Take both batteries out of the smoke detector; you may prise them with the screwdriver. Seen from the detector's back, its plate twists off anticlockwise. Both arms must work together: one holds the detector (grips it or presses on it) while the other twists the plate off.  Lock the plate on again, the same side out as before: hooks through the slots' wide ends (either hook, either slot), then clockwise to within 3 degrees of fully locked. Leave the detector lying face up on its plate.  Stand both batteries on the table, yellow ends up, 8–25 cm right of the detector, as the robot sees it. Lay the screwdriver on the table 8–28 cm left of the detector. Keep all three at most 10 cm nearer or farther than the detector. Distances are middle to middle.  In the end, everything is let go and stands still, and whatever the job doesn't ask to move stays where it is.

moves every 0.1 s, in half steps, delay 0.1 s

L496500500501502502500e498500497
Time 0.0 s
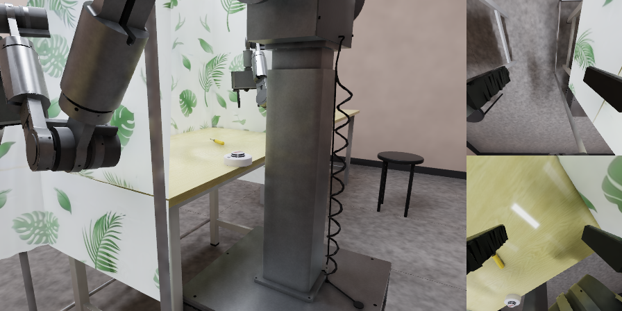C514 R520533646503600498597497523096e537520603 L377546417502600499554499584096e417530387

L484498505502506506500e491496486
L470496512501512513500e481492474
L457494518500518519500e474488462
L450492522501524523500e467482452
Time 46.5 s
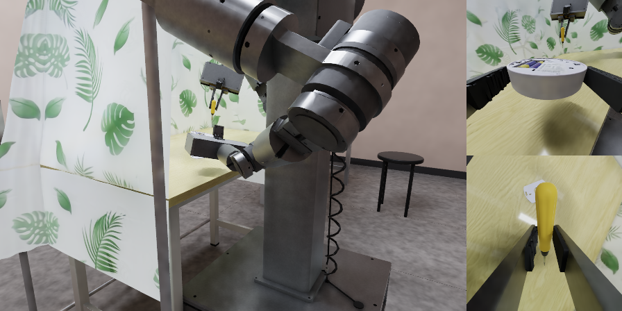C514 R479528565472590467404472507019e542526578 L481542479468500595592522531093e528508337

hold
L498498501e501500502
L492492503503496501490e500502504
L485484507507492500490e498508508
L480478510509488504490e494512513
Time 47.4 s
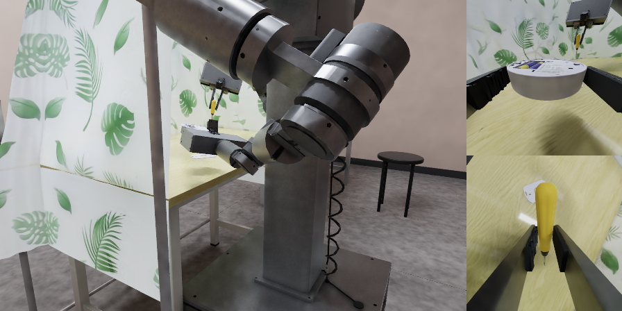C514 R479528565472590467404472507019e542526578 L473536482455491589586520546093e526512341

L465494508502478499490e489522524
L467502507498478497490e489520524
L471510506497480495490e489520524
L476516508494482494490e487520525
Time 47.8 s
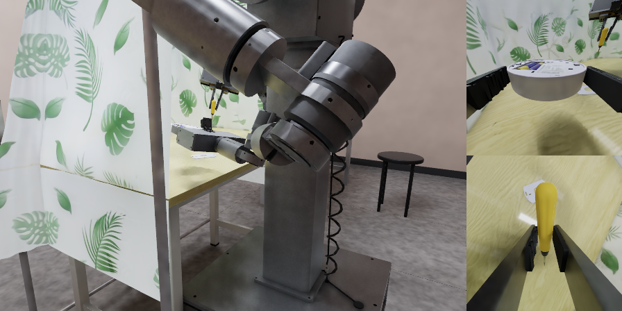C514 R479528565472590467404472507019e542526578 L465536483440492579577518561093e524516346

L484520508490484495490e489518524
L491522508489488493490e489516521
L495524508489490493490e490514518
L498520508490494495490e493510516
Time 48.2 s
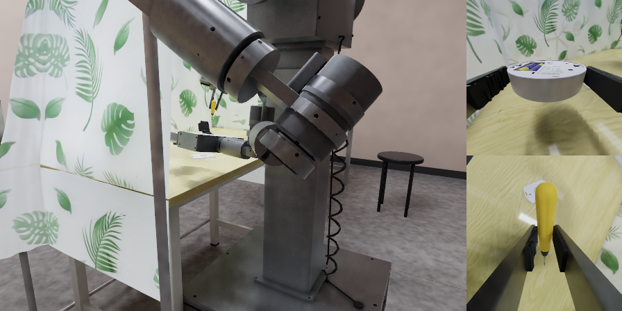C514 R479528565472590467404472507019e542526578 L462542484430502572571519568093e521520351

L500514507493496497490e495508510
L500508504496498498490e495506508
Le499502503
hold
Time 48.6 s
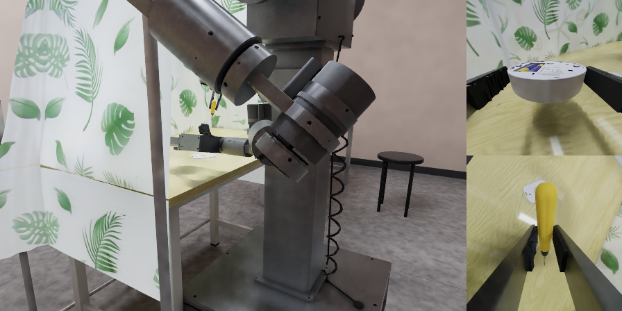C514 R479528565472590467404472507019e542526578 L462545485429507570570520569093e520521353

hold
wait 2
R497500499500502500490e502500499
R490502495501506502490e504502500
R479504489500510504490e509506499
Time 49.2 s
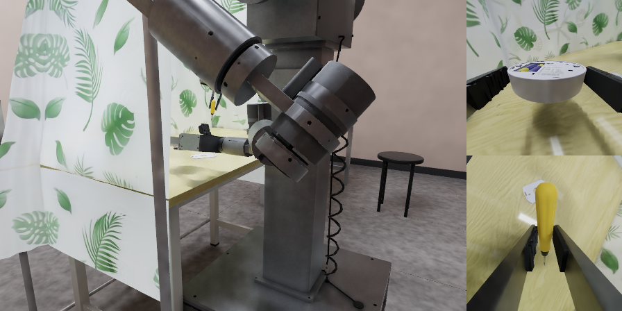C514 R478528565471590468404472508019e542526578 L462545485429507570570520569093e520521353

R469506484500516507490e513508499
R460508478499520510490e518512498
R456508471496522512490e521512499
R453506463491524513490e522514498
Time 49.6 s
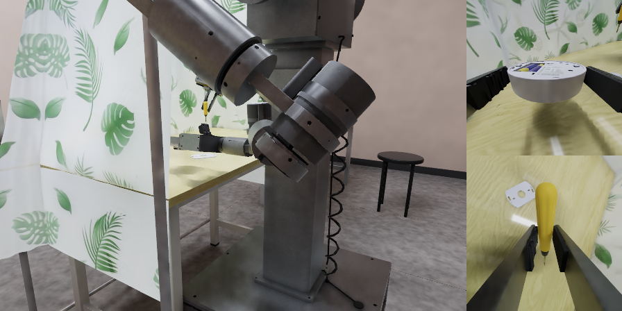C514 R470529561460587471409465521019e545528577 L462545485429507570570520569093e520521353

R450504454490524514490e524514497
R450502444486526516490e527514497
R456498433482526516490e531516500
R459496424477524517490e531516500
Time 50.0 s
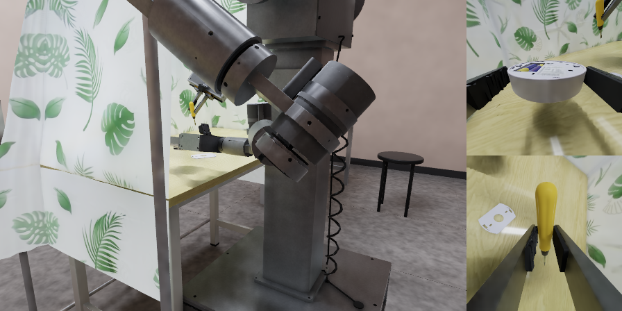C514 R458528549444578473420458543019e551531577 L462545485429507570570520569093e520521353

R466494415473522517490e535516499
R477490408467518516490e535516499
R486486403464516513490e536516501
R495486399463514512490e533514500
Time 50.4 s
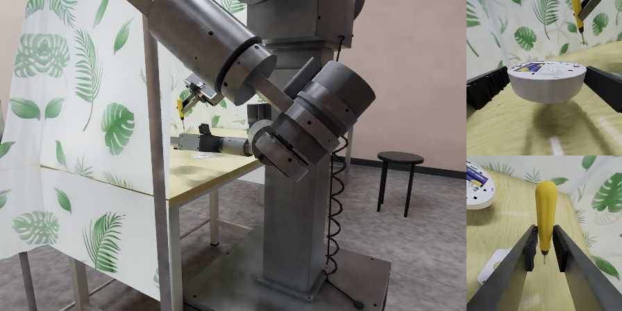C514 R451525530430562466435462565019e558535577 L462545485429507570570520569093e520521353

R506484397459510509490e534514502
R517484399458506508490e534512502
R523482405458504505490e532512501
R529482411459502502490e529510501
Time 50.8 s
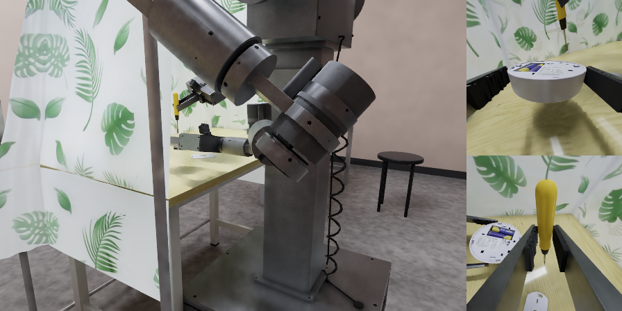C514 R452521508422543454442481579019e565538577 L462545485429507570570520569093e520521353

R533482420462502500490e527508502
R535486431466500498490e523506502
R533486439468498499490e521506503
R528490454476498499490e515504502
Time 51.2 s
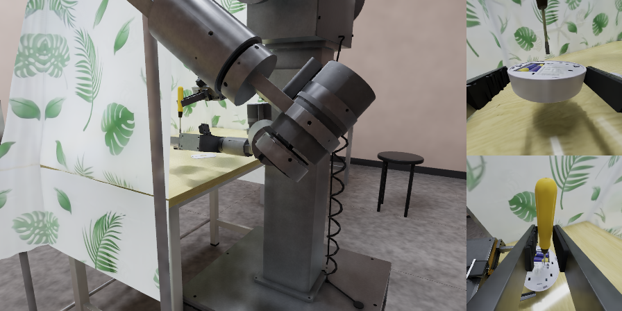C514 R459516491422528444443505582019e571539577 L462545485429507570570520569093e520521353

R520492468485498498490e510502501
R513496483492498498490e506502498
R506498494e503500501
hold
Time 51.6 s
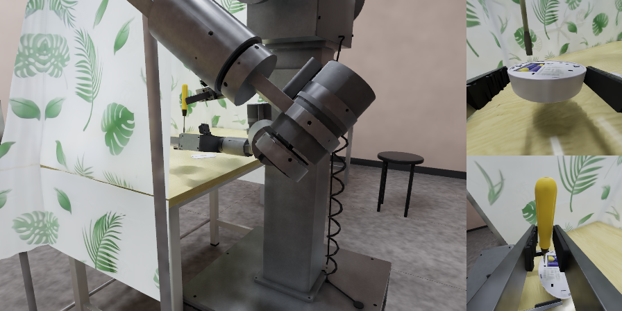C514 R463515485423523440442514580019e573540577 L462545485429507570570520569093e520521353

hold
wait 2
R494502502498502501490
R490504504
R492508505
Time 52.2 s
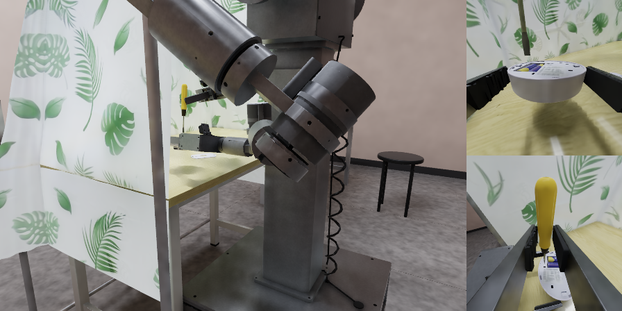C514 R462515485422522441442514581019e573540577 L462545485429507570570520569093e520521353

R490510506
R492512505
R493514504
R496514500
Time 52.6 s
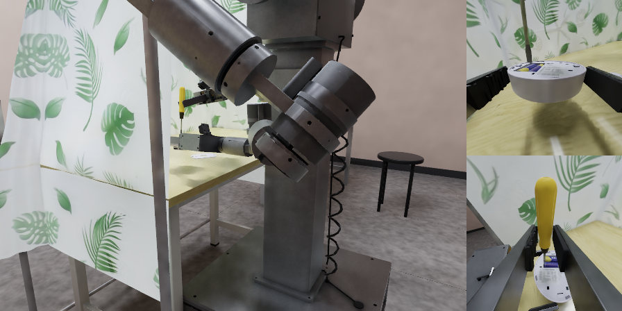C514 R460517486422522441443515581019e572540579 L462545485429507570570520569093e520521353

R499512498
R501508497
R501506497
R502504496
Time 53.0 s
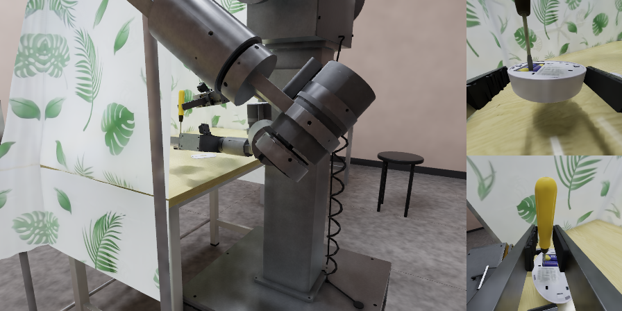C514 R460519486422522441443515581019e573540580 L462545485429507570570520569093e520521353

R504502495e511502488
R504500495e512502485
R504500495
R502504496
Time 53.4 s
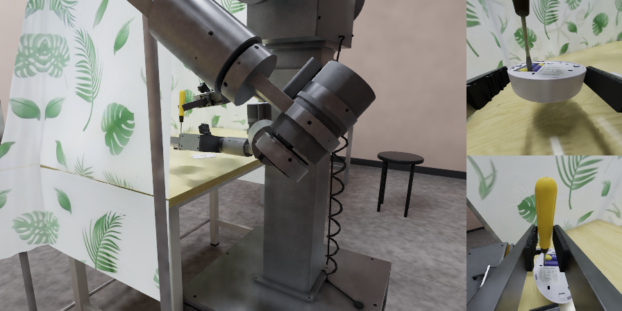C514 R461519485422522441443514581019e574540578 L462545485429507570570520569093e520521353

R501506497
R499510498
R499512498
R504510495507502503490
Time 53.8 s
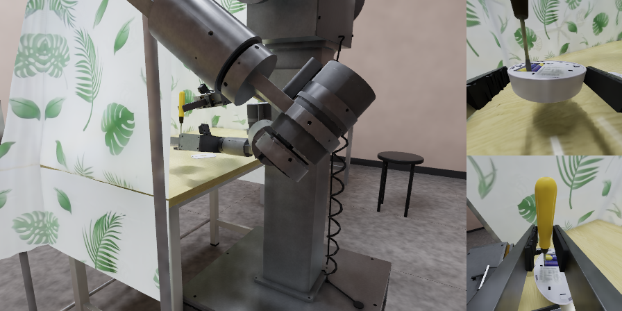C514 R460520485422521441443514581019e575540577 L462545485429508570570520569093e520521353

R506506491513502509490
R508504486517502513490
R509504485520504513490
R511502484520504513490
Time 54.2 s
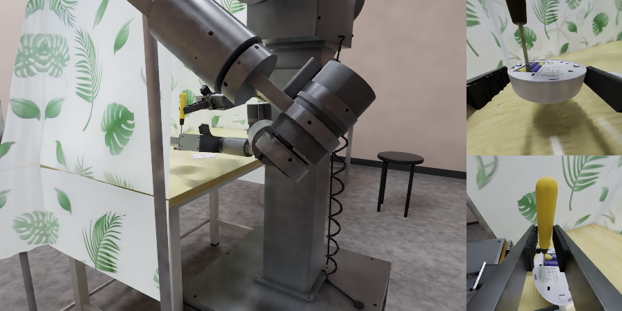C514 R462521482419521445444502583019e577541574 L462545485429508570570520569093e520521353

R512502485520502513490
R510502486519502512490
R509502487516502511490
R507502489515502509490
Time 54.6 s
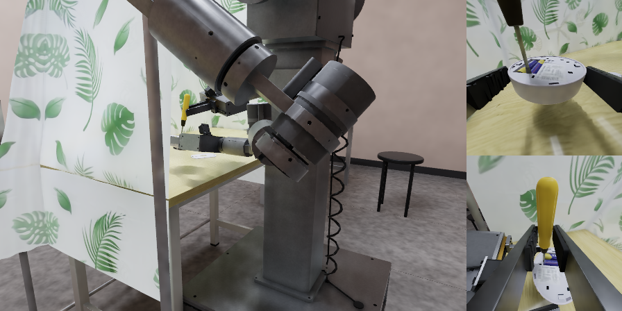C514 R464522480416521450447484583019e581541568 L462545485429507570570520569093e520521353

R506504491514502508490e521498473
R503502493510502508490
R501502497508502505490
R499500503
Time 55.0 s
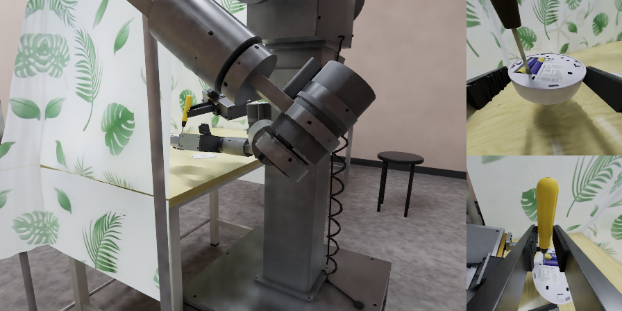C514 R465522478414520453449474582019e585540564 L462545485429507570570520569093e520521353

R496500505
R498496504
R499492506499500498490
R496482509489498493490
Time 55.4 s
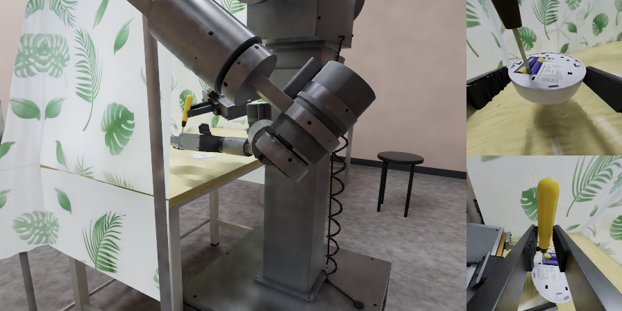C514 R465522478414521453449474582019e584540565 L462545485429507570570520569093e520521353

R495472515481496488490
R491462523477496486490
R489454528476496484490
R492472517487498491490
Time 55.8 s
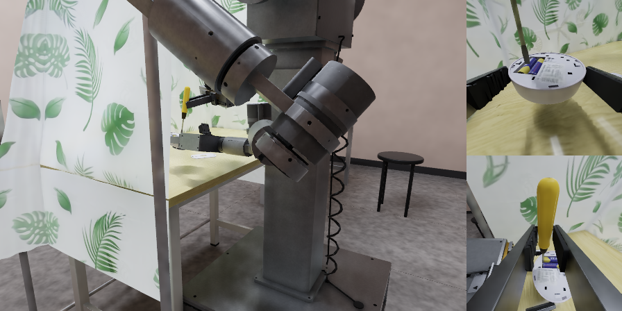C514 R464515482418522447445492583019e580540567 L462545485429507570570520569093e520521353

R496492505
hold
hold
L503518512500500493490e497506511
L513560544500502474490e493514538
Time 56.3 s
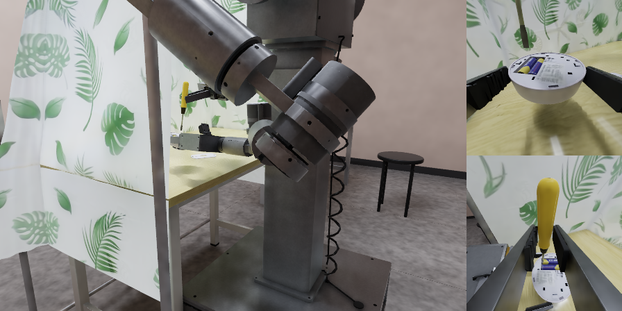C514 R463513483418522446444496583019e577540569 L462546486429508570570519569093e520522354

L523582566502506461490e489520554
L520558554502504470490e489516542
L507520522501502490490e496506519
L500502504
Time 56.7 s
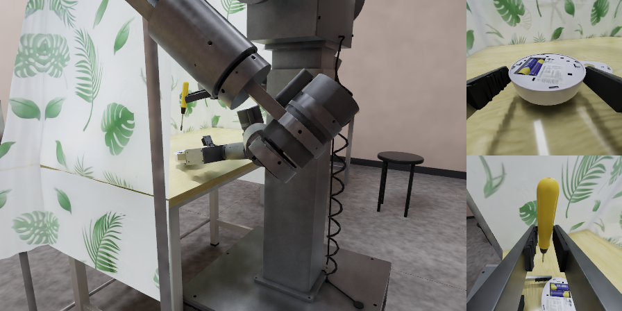C514 R463513483418522446444496583019e577540569 L466559496435523572574503567093e518525362

hold
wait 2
L500502500e501500502
L500508500e499502503
L500510500e497504502
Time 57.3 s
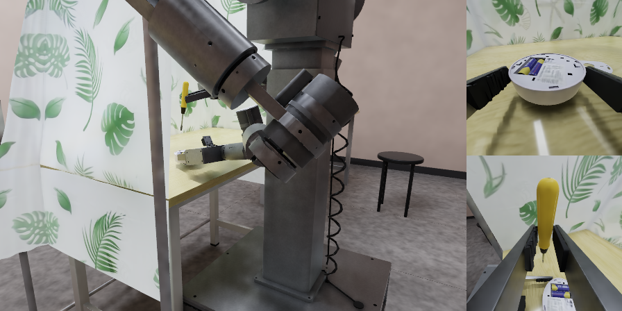C514 R463513483418522446444496583019e577540569 L466559496435523572575503566093e518525362

L500504500e497502502
hold
hold
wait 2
L500502500e501500502
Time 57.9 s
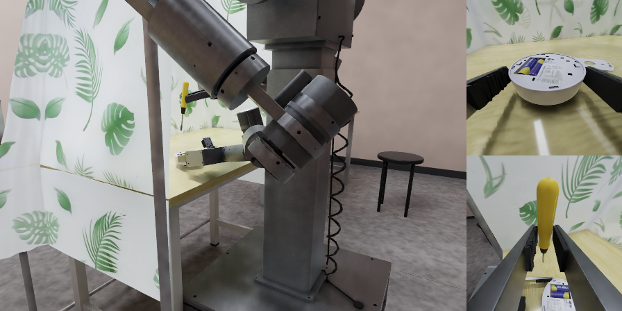C514 R463513483418522446444496583019e577540569 L466560496435523572575503566093e518525362

L500504500e499500503
Le499502503
Le499500503
hold
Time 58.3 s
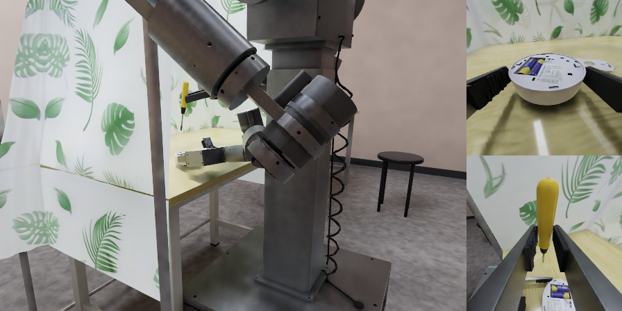C514 R463513483418522446444496583019e577540569 L466560497435522572575503566093e518525363

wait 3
L497504499501498502490e501500502
L496506498503498505490e496502505
L496506498508500509490e493506504
L500506500512500511490e490508506
L503504501511502510490e490508506
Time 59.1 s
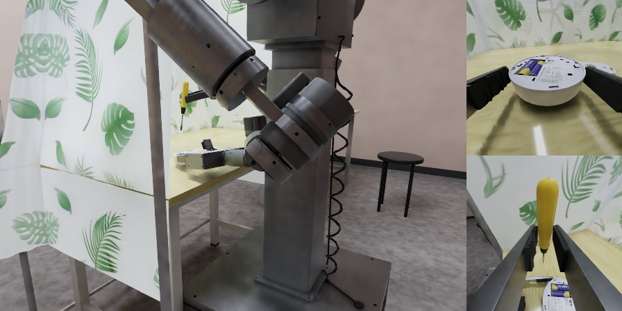C514 R463513483418522446444496583019e577540569 L466560497433515573574503567093e517526363

L503504501508502505490e494504502
L503504501e498502501
L502504499
L502504499
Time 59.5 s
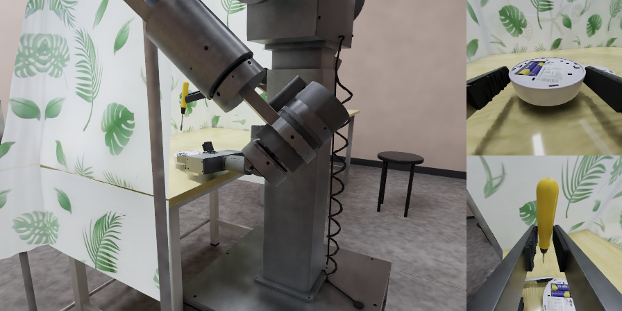C514 R463513483418522446444496583019e578540569 L466560497433509574574503567093e516527364

L502504499
L502504499
L502504499
L502504499
L502504499
L502504499
R500542512506500491490e505502511 L502504499
R506620536518500479490e515506531 L502504499
R511628543519502478490e520508535 L502504499
R507560522510502489490e508502516 L502504499
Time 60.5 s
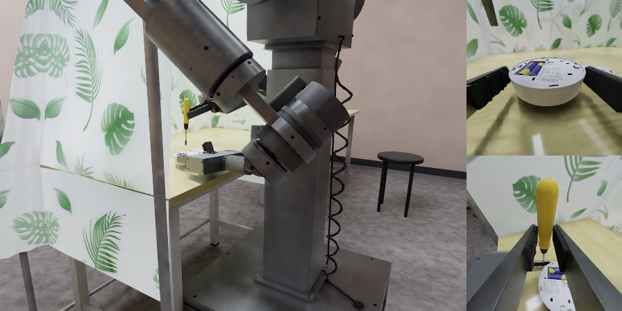C514 R464528488421534449444495583019e579541572 L466560497433509574574503567093e516527364

R501508502 L502504499
R500500500 L502504499
L502504499
L502504499
L502504499
L502504499
L502504499
L502504499
R497504502 L502504499
R493508504499498498490 L502504499
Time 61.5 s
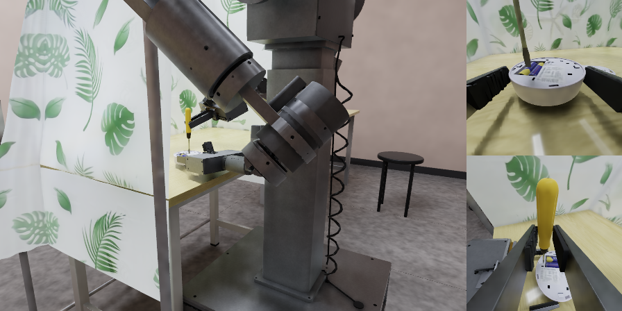C514 R464533490422538450445494583019e580541574 L466560497433509574574503567093e516527364

R493508504 L502504499
R494508506 L502504499
R498508504 L502504499
R499506503 L502504499
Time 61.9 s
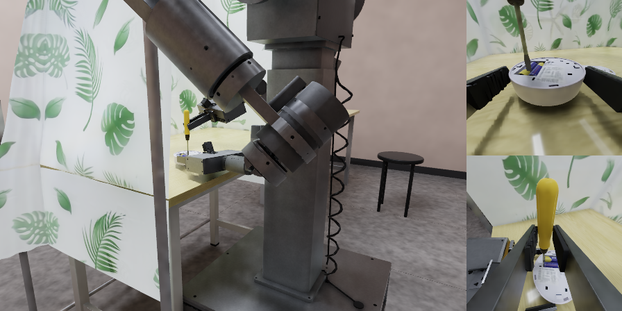C514 R463535491422538449444495583019e579541576 L466560497433509574574503567093e516527364

R500504500 L502504499
R500506500e506500491 L502504499
R500506500 L502504499
R500506500 L502504499
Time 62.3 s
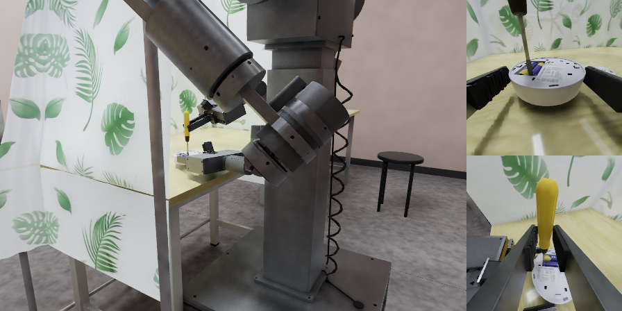C514 R463536491422538450444495583019e580541576 L466560497433509574574503567093e516527364

R500506500 L502504499
R500506500 L502504499
R500506500 L502504499
R500506500 L502504499
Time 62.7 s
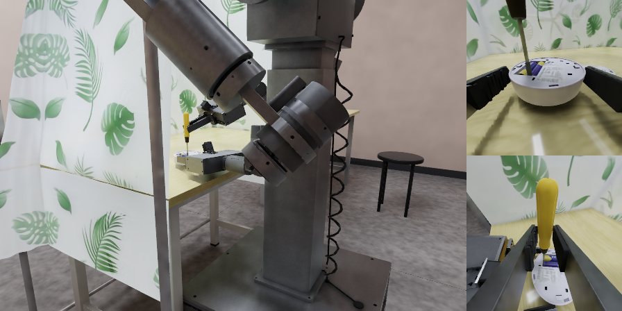C514 R463536491422537449444495583019e580541576 L466560497433509574574503567093e516527364

R501506502 L502504499
R501506502 L502504499
R502508499 L502504499
R500500500 L502504499
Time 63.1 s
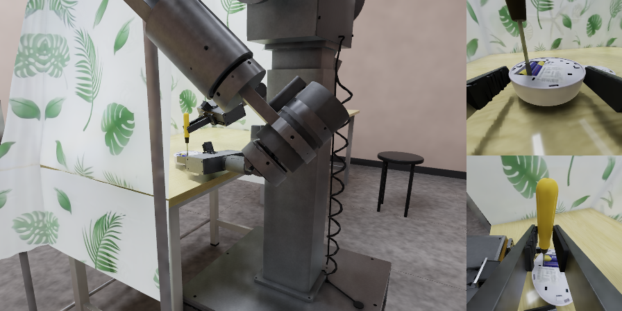C514 R463537491422537449444495583019e580541576 L466560497433509574574503567093e516527364

R500500500 L502504499
L502504499
L503504501
R502500499 L502504499
R502498499
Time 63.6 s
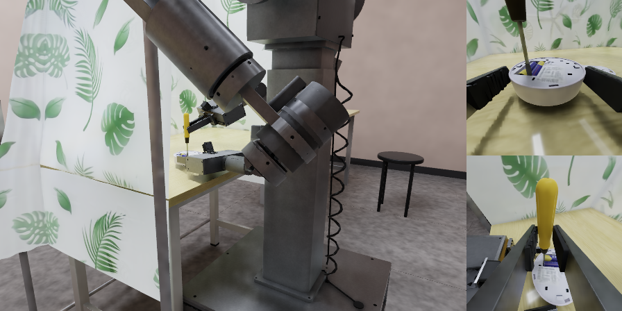C514 R463537491422537449444495583019e580541576 L466560497433509574574503567093e516527364

R502498499 L502504499
R503500498 L502504499
R502504499 L502504499
R500506500 L502504499
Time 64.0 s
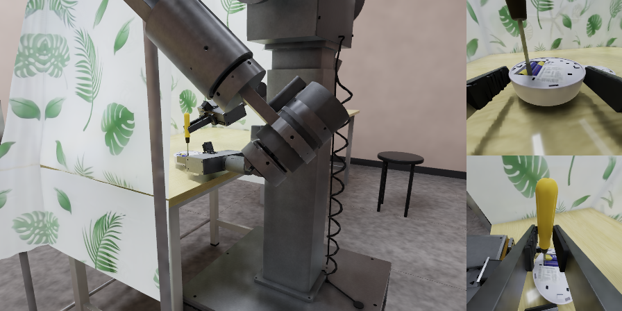C514 R463537491422538449444495583019e581541575 L466560497433509574574503567093e516527364

R500506500
hold
Re506500491
R500506500e507500493
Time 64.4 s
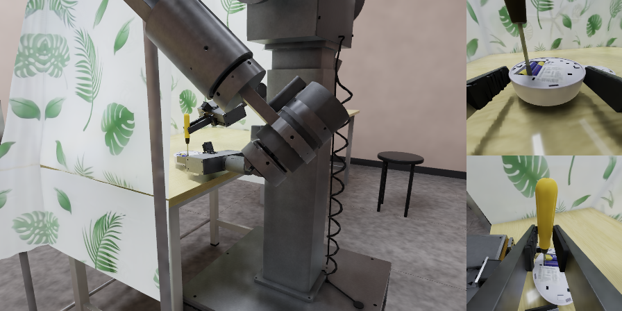C514 R463537491422538449444495583019e581541575 L466560497433509574574503567093e516527364

R500506500
R500504500
R501506502503502501490
R501504502
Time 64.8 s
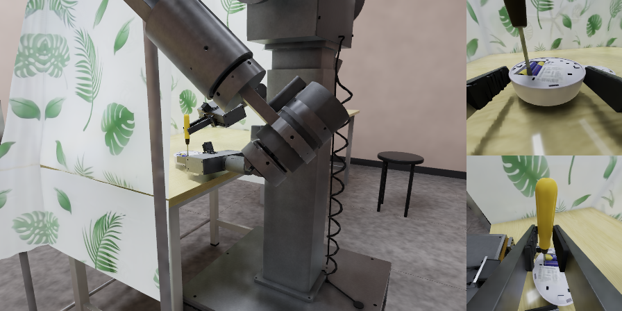C514 R463538490422537450444495583019e582541575 L466560497433509574574503567093e516527364

hold
hold
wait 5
R501504497504498502490
R503506493508498505490
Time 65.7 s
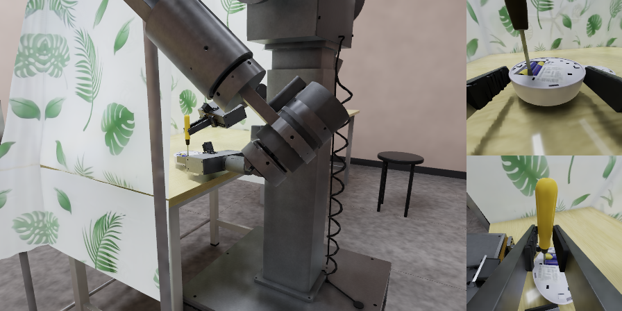C514 R463538490422538450444494583019e582541574 L466560497433509574574503567093e516527364

R505506492511500507490
R505504492513500506490
R506504494513500506490
R506502494510500505490
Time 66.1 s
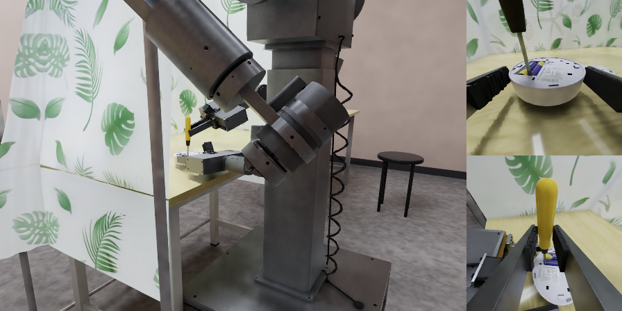C514 R464539489420538453445485582019e583541572 L466560497433509574574503567093e516527364

R504502495508500505490
R504504495508500505490
R504504495508498505490
R502502496508498505490
